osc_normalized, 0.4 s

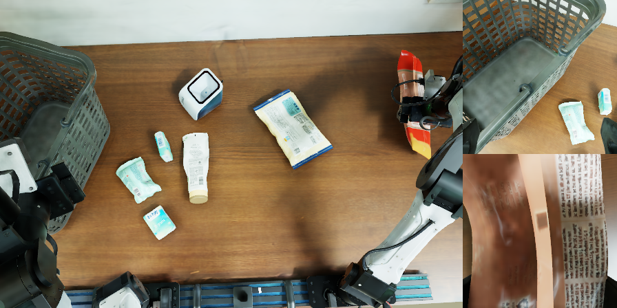R 441 -502 53, 32 -5 -95, -16 -99 -1, 83. L 199 339 375, 73 29 -62, 37 -93 0, 89. Camera 15 30 919, 36 -2 -93, -5 -100 0

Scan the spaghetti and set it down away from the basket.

[0.000, 0.002, -0.008, 0.010, 0.007, 0.001, -1.00, 0.000, 0.000, 0.000, 0.000, 0.000, 0.000, -0.86]
